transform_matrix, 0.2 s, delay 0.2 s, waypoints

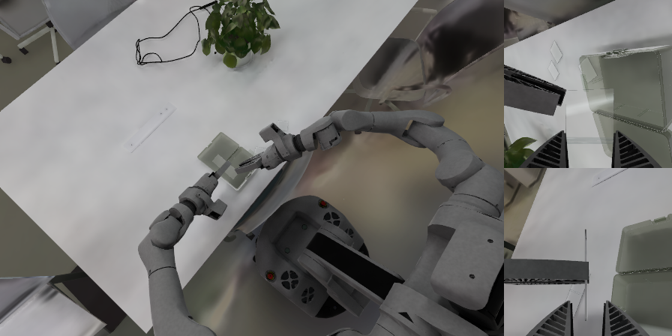R 515 4 170, 51 60 -61, 16 -77 -62, 30. L 565 43 158, 17 -77 -61, 20 64 -75, 46. Camera 308 199 1093, 18 -23 -96, -78 -63 0
right matrix: 0.845 0.164 0.509 0.515 -0.216 -0.766 0.605 0.004 0.489 -0.621 -0.612 0.170; gripper: 0.030
left matrix: -0.966 0.197 0.166 0.565 -0.003 0.636 -0.772 0.043 -0.257 -0.746 -0.614 0.158; gripper: 0.046

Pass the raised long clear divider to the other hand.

right matrix: 0.840 0.169 0.515 0.527 -0.214 -0.769 0.602 0.016 0.498 -0.616 -0.610 0.161
left matrix: -0.967 0.194 0.164 0.564 -0.002 0.640 -0.769 0.045 -0.254 -0.744 -0.618 0.156; gripper: 0.041
